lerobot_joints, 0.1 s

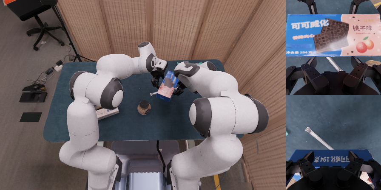R joints 12 2 -11 -141 43 145 32, 502 -199 157, 16 39 -91, -93 38 0, 85. L joints -10 26 -17 -107 -23 130 57, 545 -93 155, -16 -38 -91, -92 38 1, 85. Camera -124 -10 1124, 50 4 -86, 6 -100 -1
{"right_j1.pos": 11.7, "right_j2.pos": 1.6, "right_j3.pos": -11.3, "right_j4.pos": -141.1, "right_j5.pos": 42.9, "right_j6.pos": 144.7, "right_j7.pos": 32.2, "right_grip.pos": 100, "left_j1.pos": -9.8, "left_j2.pos": 26.2, "left_j3.pos": -17.1, "left_j4.pos": -106.6, "left_j5.pos": -22.5, "left_j6.pos": 130.5, "left_j7.pos": 56.9, "left_grip.pos": 100}

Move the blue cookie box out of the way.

{"right_j1.pos": 13.9, "right_j2.pos": 3.3, "right_j3.pos": -9.1, "right_j4.pos": -139.4, "right_j5.pos": 43.9, "right_j6.pos": 146.7, "right_j7.pos": 36.1, "right_grip.pos": 100, "left_j1.pos": -7.4, "left_j2.pos": 25.8, "left_j3.pos": -16.7, "left_j4.pos": -106.8, "left_j5.pos": -23.1, "left_j6.pos": 128.9, "left_j7.pos": 59.9, "left_grip.pos": 100}
